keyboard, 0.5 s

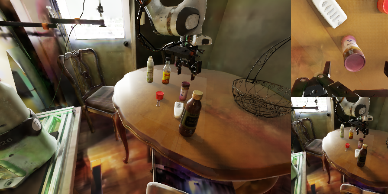R 227 249 585, 11 99 8, -55 0 83, 88. Camera 414, 1 55 83, 100 -1 0

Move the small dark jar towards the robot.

> d13 f52 w11 x5
